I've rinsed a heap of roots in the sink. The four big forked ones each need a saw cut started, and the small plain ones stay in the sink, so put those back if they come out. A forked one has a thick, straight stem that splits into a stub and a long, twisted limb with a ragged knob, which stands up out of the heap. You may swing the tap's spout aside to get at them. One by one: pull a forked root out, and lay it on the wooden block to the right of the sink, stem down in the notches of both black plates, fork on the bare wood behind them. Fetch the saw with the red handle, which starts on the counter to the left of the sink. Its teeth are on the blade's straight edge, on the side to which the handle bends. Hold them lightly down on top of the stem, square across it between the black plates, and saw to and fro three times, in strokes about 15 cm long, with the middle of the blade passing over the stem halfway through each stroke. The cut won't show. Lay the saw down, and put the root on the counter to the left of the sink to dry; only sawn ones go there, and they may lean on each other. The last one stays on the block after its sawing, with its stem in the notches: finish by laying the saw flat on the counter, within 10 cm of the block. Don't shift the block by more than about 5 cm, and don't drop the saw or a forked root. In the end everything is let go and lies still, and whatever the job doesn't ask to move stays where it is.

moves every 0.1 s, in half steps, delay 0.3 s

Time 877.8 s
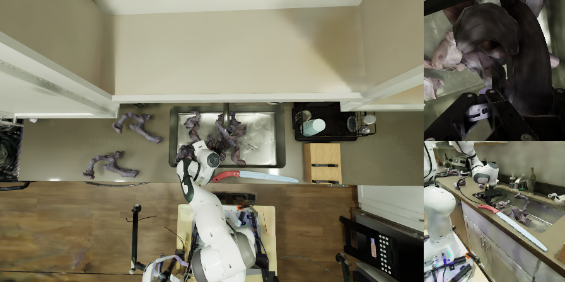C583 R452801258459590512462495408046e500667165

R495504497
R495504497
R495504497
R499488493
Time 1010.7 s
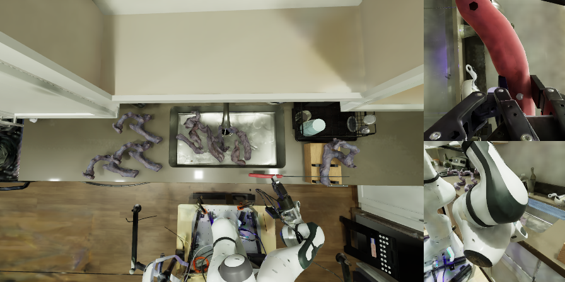C583 R563750228459498591505400500031e514664142

R605528505
R615526504
R617522500
R614518497
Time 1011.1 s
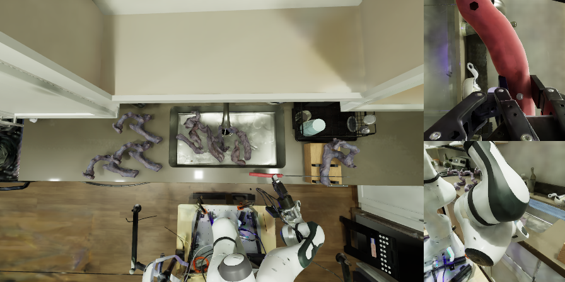C583 R567751229460499592503400501031e515665143

R614516494
R614514494
R611514494
R602512492
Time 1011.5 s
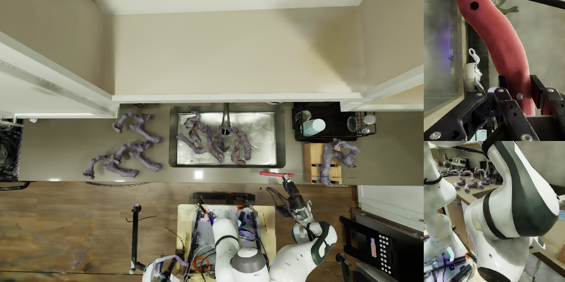C583 R581752230462500592502400501031e526666147

R592508489
R535504489
R481502490
R451502491
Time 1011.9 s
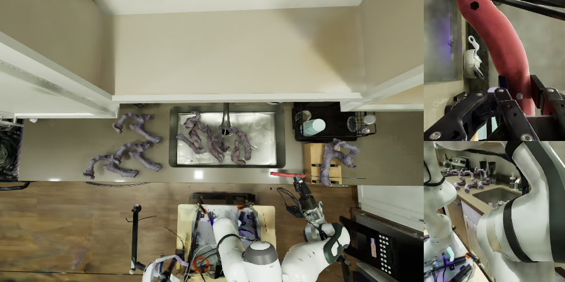C583 R595752229462500592502400501031e535669151

R421500489
R402502490
R389504490
R384506491
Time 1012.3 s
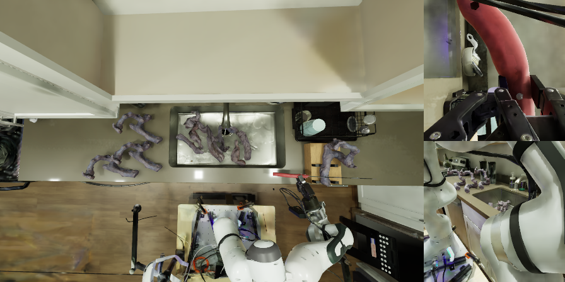C583 R596751229461499592503400500031e537670151

R383508492496500495490
R386510493496500493490
R384512494496500493490
R390512495496500493490
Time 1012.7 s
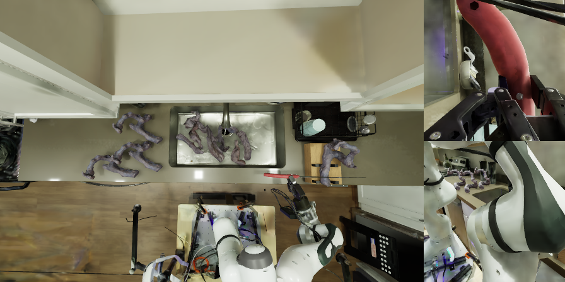C583 R583750228460497592506400499031e529667148

R400512494496500493490
R418512495498502494490
R452480501498502494490
R479446506498502494490
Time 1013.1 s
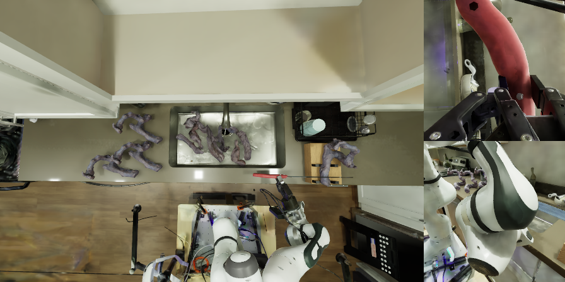C583 R568750228460497591505400499031e517665144

R496450508496502495490
R501464507496502495490e450502492
R502486506e470502501
R504502505
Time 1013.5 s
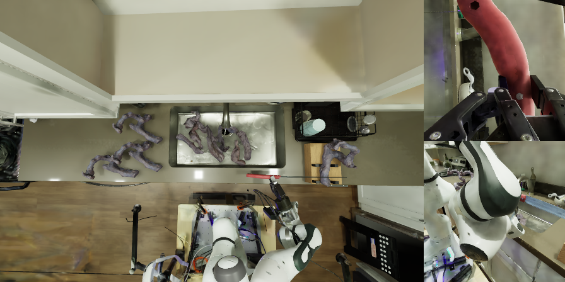C583 R561746228459497591504400499031e508664140

R508508501
R510510500
R507508499
R504506499
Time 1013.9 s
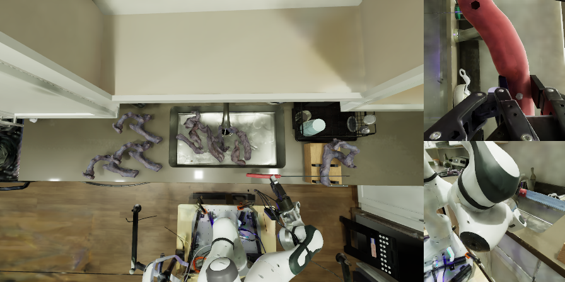C583 R560742229458499591503400500031e503665139

hold
hold
hold
hold
